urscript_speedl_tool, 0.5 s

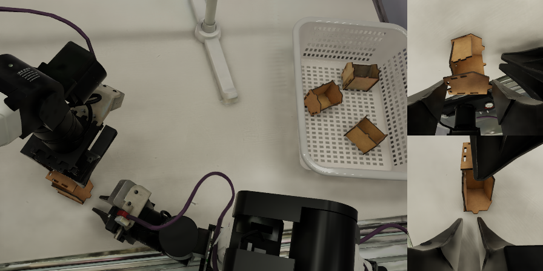R -129 677 126, -89 11 43, 44 0 90, 21. L -178 622 174, 3 100 3, 90 -2 -44, 60. Camera 719, 8 93 37, 100 -9 0

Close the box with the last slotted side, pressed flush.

speedl(in_tool([0.000, 0.000, 0.000, 0.00, 0.00, 0.00]), a=5) # right
rq_move(195) # right
speedl(in_tool([-0.009, 0.000, 0.024, 0.00, -0.02, 0.01]), a=5) # left
rq_move(110) # left
